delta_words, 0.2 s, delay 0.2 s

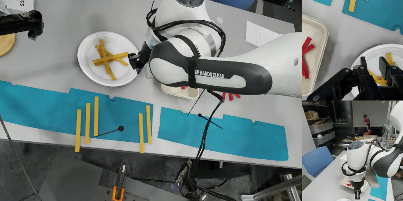R 214 728 425, 1 100 2, -97 2 -26, 27. Camera 865, 29 88 38, 95 -31 0

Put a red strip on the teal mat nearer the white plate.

R right 64 down 6 away 39 tipnear 1 ccw 5 tipleft 1 close 1
